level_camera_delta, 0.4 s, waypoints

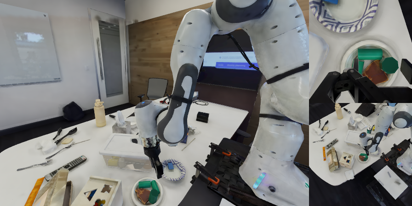R 24 494 454, 19 98 2, 35 -5 -94, 69. Camera 621, 1 32 95, 100 -3 0

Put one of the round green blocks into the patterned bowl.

R512566503499499522499
